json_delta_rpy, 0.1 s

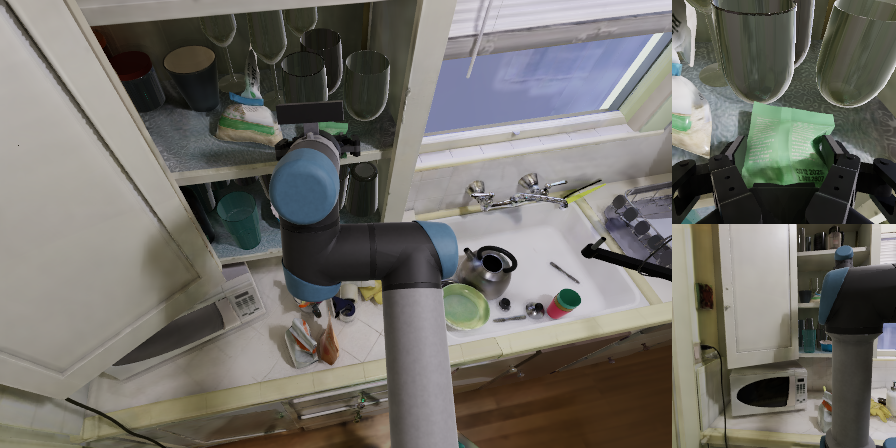R 486 -374 696, 52 -68 -52, -77 -64 7, 65. Camera 146 -5 1152, 36 -44 -82, -77 -64 0

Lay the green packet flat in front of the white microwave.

{"arm": {"position": {"x": -13.4, "y": 14.6, "z": 12.3}, "grip": 0.29}}
